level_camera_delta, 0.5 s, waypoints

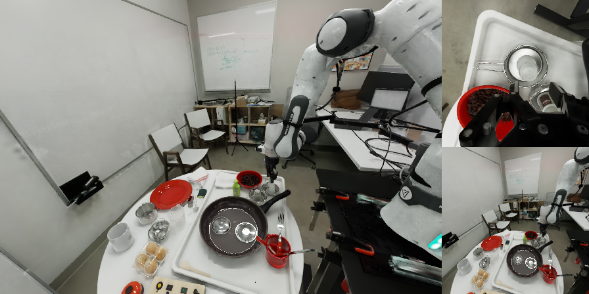R 236 585 706, 0 100 2, 4 2 -100, 53. Camera 694, -4 45 89, 100 8 0

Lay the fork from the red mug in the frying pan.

R483445374494448447491
